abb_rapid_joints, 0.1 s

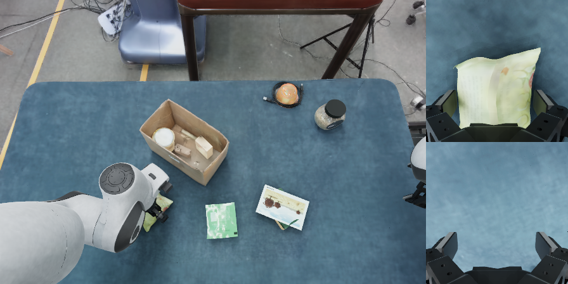R joints -15 -1 -17 -134 0 133 34, 424 -521 200, 1 0 -100, -93 37 0, 85. L joints -8 13 -3 -156 3 168 -19, 388 173 16, 0 1 -100, -64 -77 0, 85. Camera 247 -25 866, 39 1 -92, 1 -100 0
T_ROB_R: MoveAbsJ [-15.4,-0.9,-17.2,-134.1,-0.2,133.3,34.4], vmax, fine, tool0;
T_ROB_R: g_MoveTo 84.9;
T_ROB_L: MoveAbsJ [-8.3,12.9,-2.5,-155.6,3.5,168.1,-19.4], vmax, fine, tool0;
T_ROB_L: g_MoveTo 84.5;

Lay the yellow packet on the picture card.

T_ROB_R: g_MoveTo 85.0;
T_ROB_L: MoveAbsJ [-8.6,13.7,-2.0,-155.4,3.9,168.8,-19.7], vmax, fine, tool0;
T_ROB_L: g_MoveTo 83.8;
